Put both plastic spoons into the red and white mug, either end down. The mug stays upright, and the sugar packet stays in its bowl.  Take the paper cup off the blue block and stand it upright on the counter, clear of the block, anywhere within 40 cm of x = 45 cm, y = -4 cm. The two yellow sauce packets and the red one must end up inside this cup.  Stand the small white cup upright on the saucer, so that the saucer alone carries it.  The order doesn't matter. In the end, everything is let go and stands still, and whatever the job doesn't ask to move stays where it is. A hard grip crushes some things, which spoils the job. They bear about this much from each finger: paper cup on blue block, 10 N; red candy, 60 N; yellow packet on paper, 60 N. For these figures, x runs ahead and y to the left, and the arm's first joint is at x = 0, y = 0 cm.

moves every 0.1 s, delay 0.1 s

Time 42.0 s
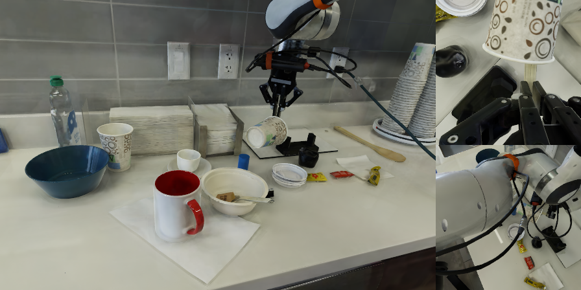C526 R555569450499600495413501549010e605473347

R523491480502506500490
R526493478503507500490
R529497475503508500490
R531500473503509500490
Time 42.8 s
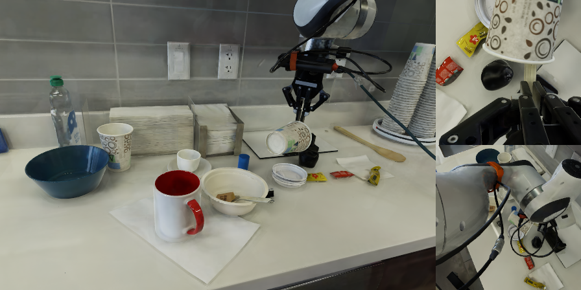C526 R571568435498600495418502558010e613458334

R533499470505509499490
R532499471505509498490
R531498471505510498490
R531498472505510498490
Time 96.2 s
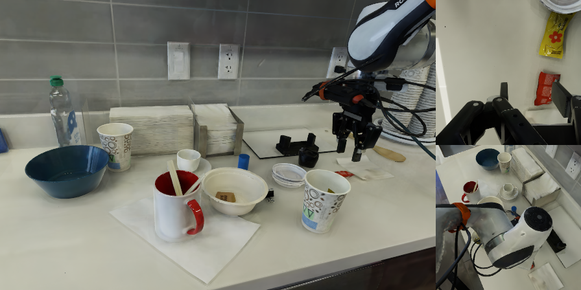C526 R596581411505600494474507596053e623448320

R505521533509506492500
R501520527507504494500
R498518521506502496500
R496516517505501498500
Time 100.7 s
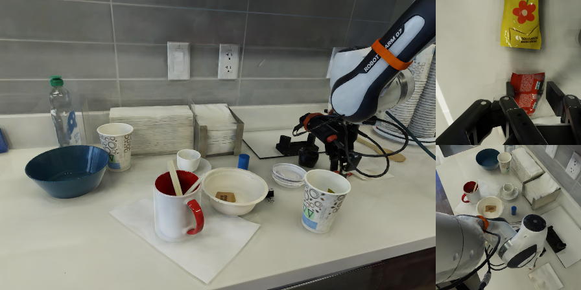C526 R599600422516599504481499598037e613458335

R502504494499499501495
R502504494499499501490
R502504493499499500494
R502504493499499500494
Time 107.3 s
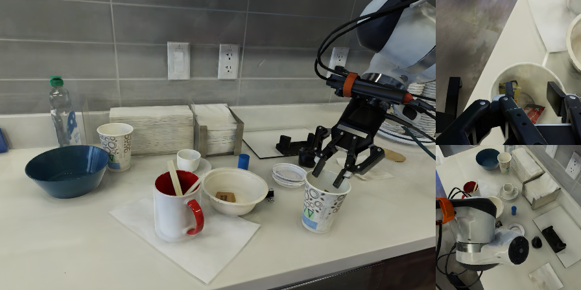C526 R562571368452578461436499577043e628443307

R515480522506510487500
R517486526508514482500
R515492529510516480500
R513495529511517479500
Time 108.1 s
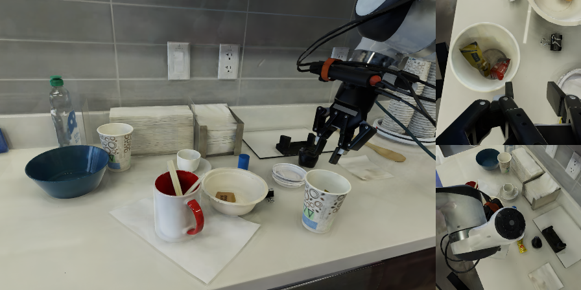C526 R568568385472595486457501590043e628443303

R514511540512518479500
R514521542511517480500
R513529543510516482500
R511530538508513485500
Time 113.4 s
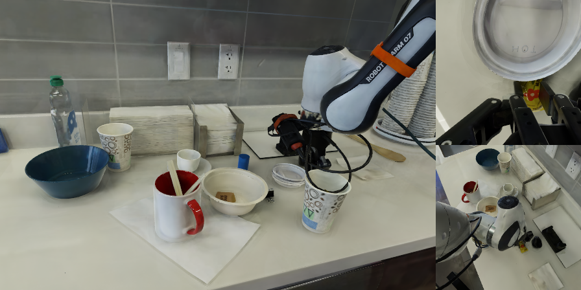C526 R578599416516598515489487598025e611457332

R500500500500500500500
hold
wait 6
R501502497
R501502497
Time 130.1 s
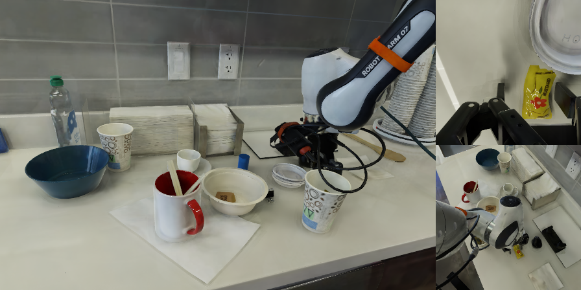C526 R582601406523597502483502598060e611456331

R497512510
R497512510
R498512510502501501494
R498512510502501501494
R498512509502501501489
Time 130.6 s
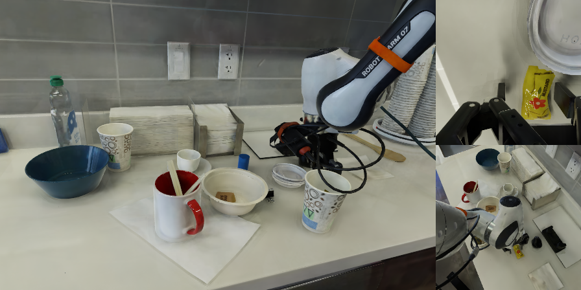C526 R582601407523597503483501598056e611457331

R499512506501501501495
R499511505501501500490
R500510502500500500495
R500509501499500500489
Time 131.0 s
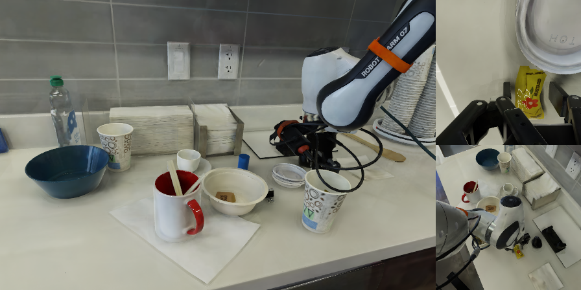C526 R581601409522597504483499599046e611457331

R500510500499500500493
R501510500499500500488
R501507499499500500494e497503503
R501507499499500500489
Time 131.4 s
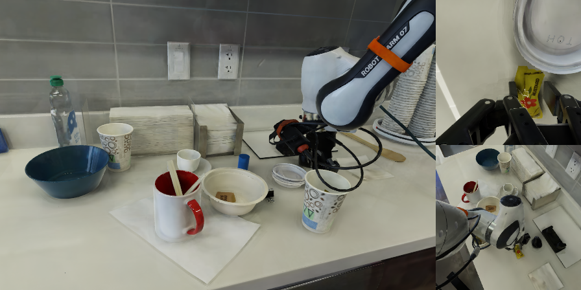C526 R581600409522597505483499599034e611457331

R501507498499500500493
R501507498499500500493
R501506498499500500493
R501504498
R500503498
R500500500500500500490
hold
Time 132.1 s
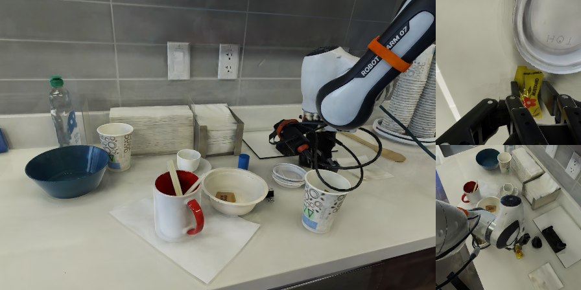C526 R581600409522597505483499599032e611457331

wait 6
R496484499
R493469498
R490457493498498504490
R489446486495496508490
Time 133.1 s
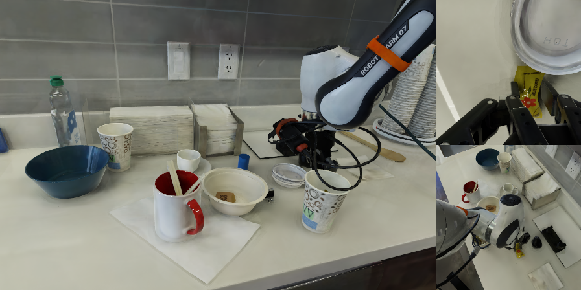C526 R580599410522597505483498599032e611456330

R489442476491492514490
R491442468489489519490
R495445463488488521490
R497447460488487522490
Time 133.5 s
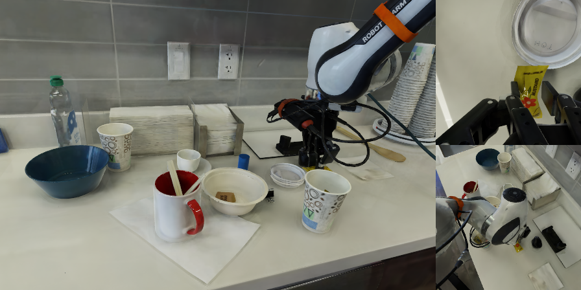C526 R575588408508600500477502597032e616452325

R496449458488486523490
R494449457488485523490
R492450457488485523490
R491450458489485524490
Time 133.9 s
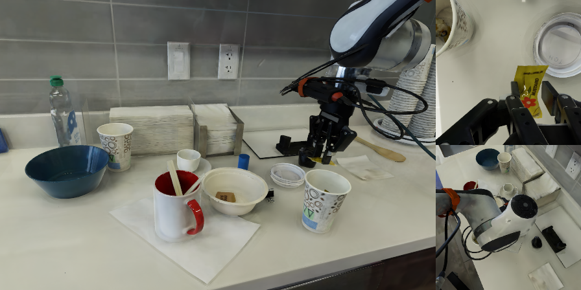C526 R574577400488599489466506594032e622447317

R490450458489485525490
R490449459489486525490
R489452457489486525490
R487454455489486526490
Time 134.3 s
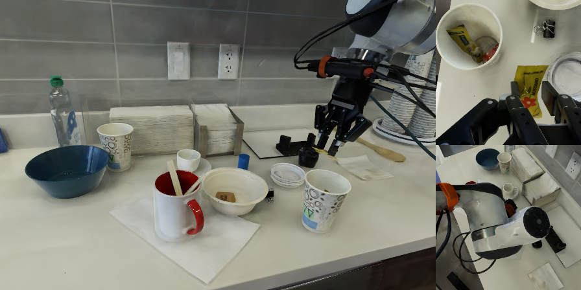C526 R571567391469592475453508588032e626445311

R484462450490486525490
R483469446491487524490
R484476449493489520490
R485485449494491519490
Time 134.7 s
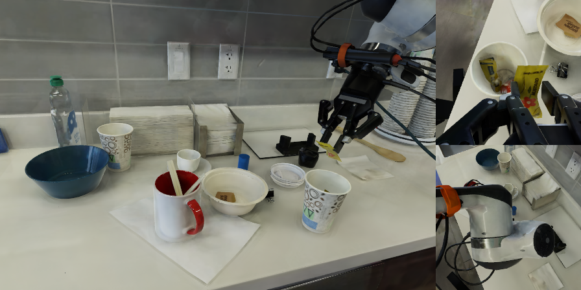C526 R567561380455581462442506581032e628444308

R485491449494492518490
R488491460496494515490
R491499471498496511490
R493504482499497508490
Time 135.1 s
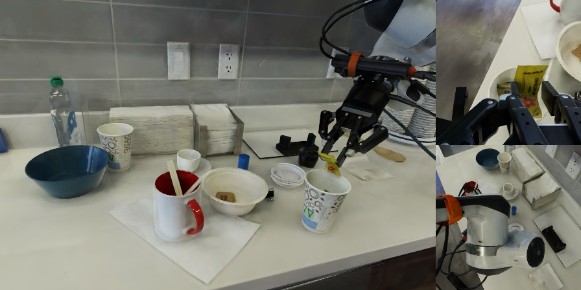C526 R564563369449572454436504577032e628444308

R493507488500498506490
R493510493501499505490
R493510496501499505490
R493508496501499505490
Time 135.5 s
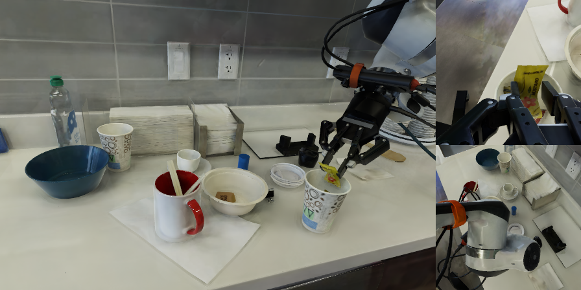C526 R564568367448571452435504576032e628444310

R493505497501499505490
R492501497502500505490
R492500498502500504490
R492499498502500504490
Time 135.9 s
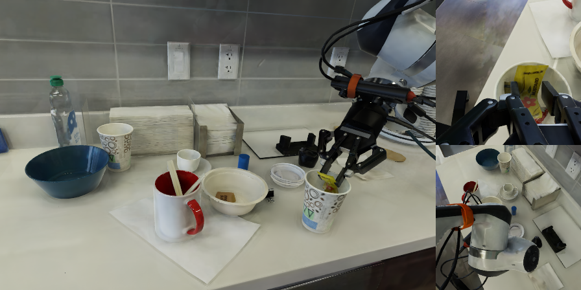C526 R564572367448570452435504576032e626445313

R492500497502500504490
R492498497502500505490
R493495497502499505514
R493493497502499505510
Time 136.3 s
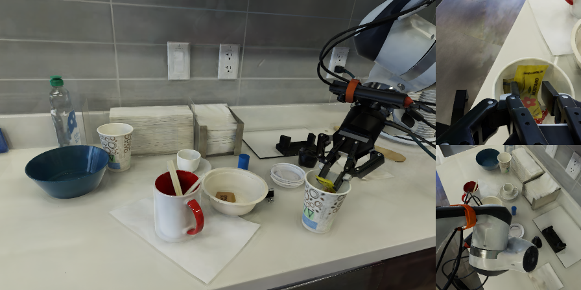C526 R564574367448571452435504576032e626446314

R493491498502500504510
R493490498502500504500
R493490498502500504500
R494491498502500504500
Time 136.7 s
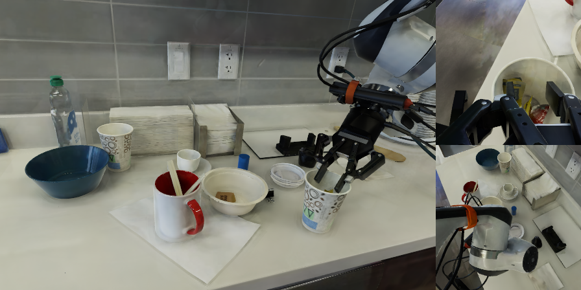C526 R564574367447570452435503576041e625446315

R496492498502500503500
R499493498
R501495497
R501497497
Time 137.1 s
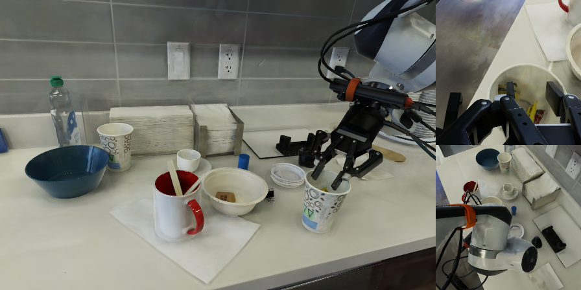C526 R562572367445569453434500576041e626445313

R501499498
hold
hold
hold
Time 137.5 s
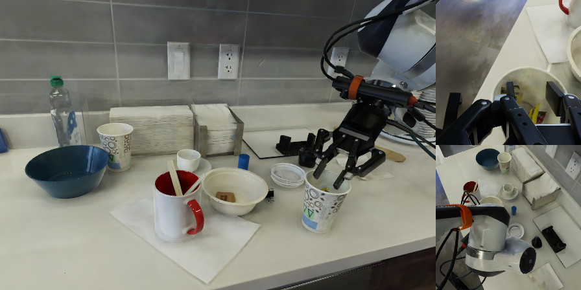C526 R562572366445569453435499576041e627445312

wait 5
R503490504
R506479507
R512463511499500499540
R516449513499499499540
R521439513498499499540
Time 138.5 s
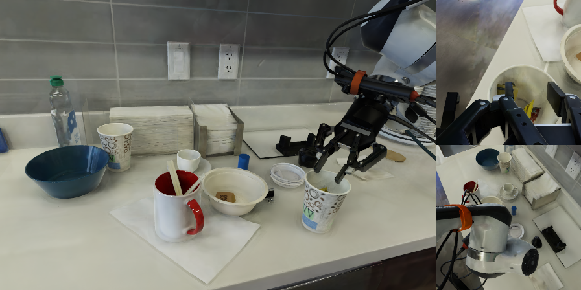C526 R563568368444570455435498576048e628444310

R525434514498499498535
R521451508497499498526
R516469503497499497516
R510486498497499497507
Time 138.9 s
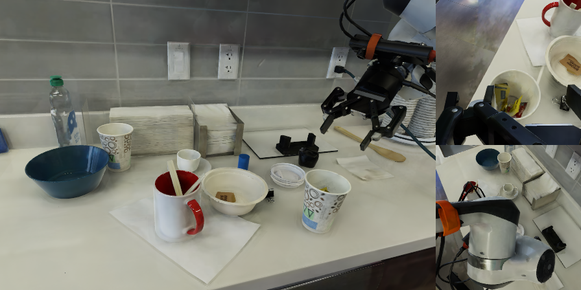C526 R568551374443569456436496576089e632443304

R507496495496498497500
R507498495496498497500
R507498495496498497500
R506498498497499497500
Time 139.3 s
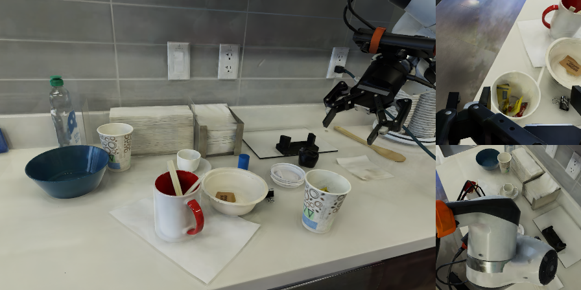C526 R569551372444569454435498576088e632442303

R504498500
R501499501
hold
hold
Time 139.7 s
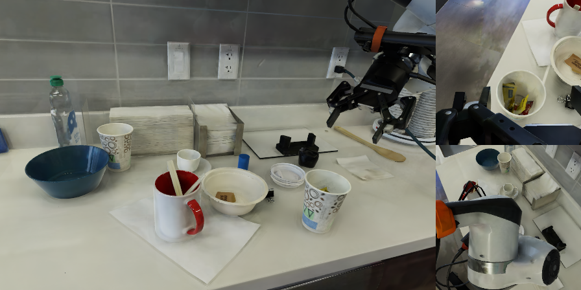C526 R570550372445569453435500576088e632442303

R498501501
hold
hold
hold
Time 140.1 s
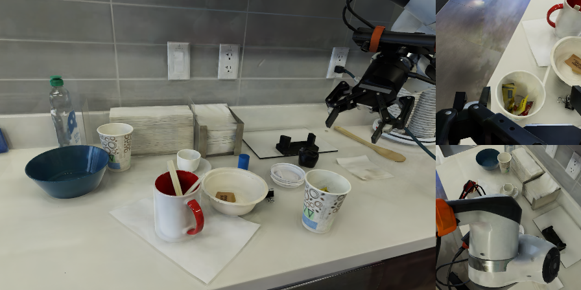C526 R570550372446569453435500576088e632442304

hold
hold
hold
hold
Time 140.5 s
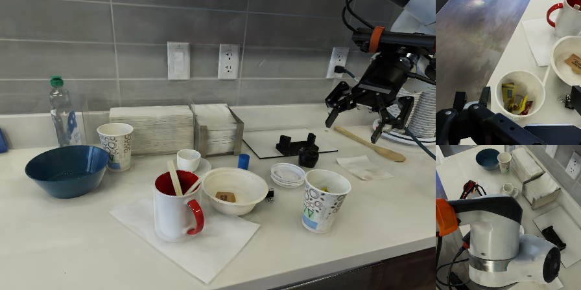C526 R570550373446569453435500576088e632443304

hold
hold
hold
hold
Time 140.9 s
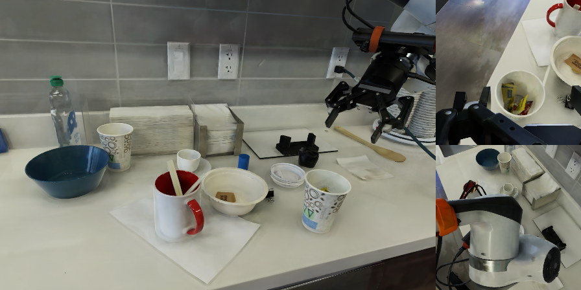C526 R570550373446569453435500576088e632443304

hold
hold
hold
hold
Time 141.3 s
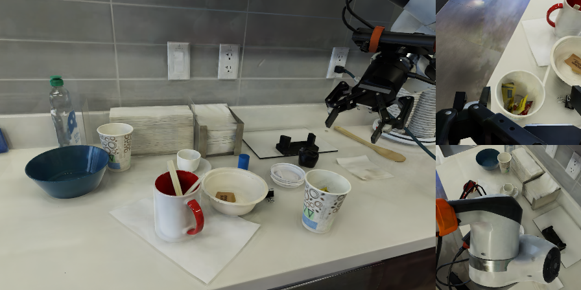C526 R570550373446569453435500576088e632443304

done
